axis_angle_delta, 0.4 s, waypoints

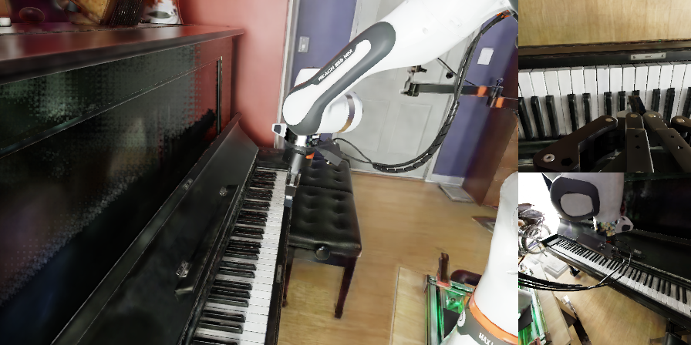R 463 -172 167, 5 10 -99, -25 96 8, 0. Camera 238 555 611, 36 -83 -43, -90 -43 8

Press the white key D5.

position: 5.1 -4.9 -10.7; rotation: -0.86 0.37 0.35 6.9
